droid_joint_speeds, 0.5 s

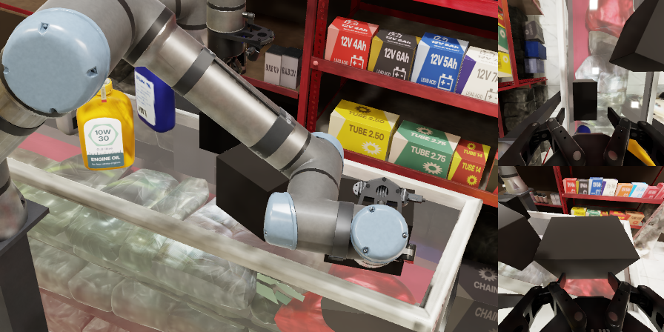R joints -76 -133 -83 -53 132 -89, 675 -169 57, -16 65 -74, 97 23 -1, 87. L joints -123 -88 -124 -59 90 -34, 274 48 129, -1 0 -100, 0 -100 0, 88. Camera 838 -1043 894, -33 72 -61, 90 44 3

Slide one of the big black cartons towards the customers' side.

[0.08, 0.02, -0.10, 0.24, -0.01, 0.26, 0.00, -0.01, 0.05, 0.04, -0.09, 0.00, -0.01, 0.00]
